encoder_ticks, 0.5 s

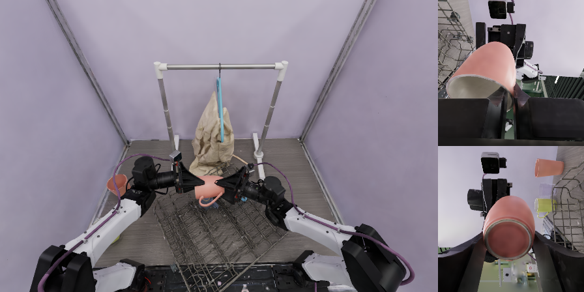R joints 32 73 32 41 -29 90, 250 -5 263, 46 89 0, 0 1 -100, 66. L joints -16 72 45 21 62 -84, 251 61 297, 21 -98 -6, 2 -6 100, 8. Camera -90 10 851, 68 -3 -73, -4 -100 0
2418,2882,2414,2516,1714,3074,66,1861,2869,2557,2282,2752,1092,8

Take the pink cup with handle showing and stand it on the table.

2415,2882,2404,2517,1712,3078,89,1858,2860,2537,2308,2733,1070,0
